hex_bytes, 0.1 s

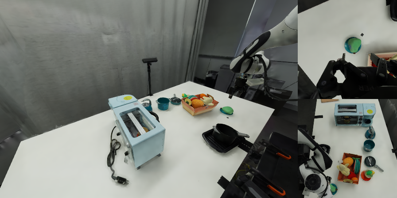R 681 429 719, 0 100 0, -96 0 -29, 81. Camera 587, -1 51 86, 100 2 0

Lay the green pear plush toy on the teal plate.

8017FE80E800800800133
